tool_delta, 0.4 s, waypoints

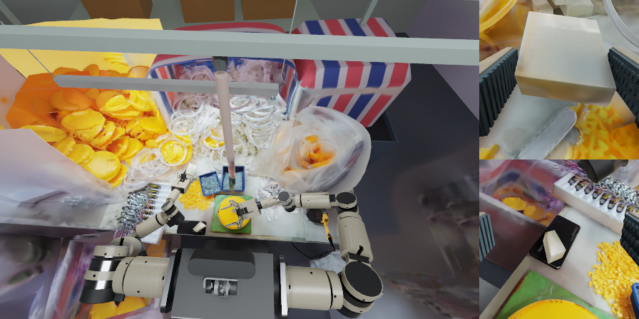R -81 1007 231, -90 38 -21, -32 -28 90, 74. L -313 1140 538, 15 54 83, 98 2 -19, 56. Camera 1219, 0 88 48, 100 0 0

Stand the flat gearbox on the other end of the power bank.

R500500500500500500501 L497466472477467525485
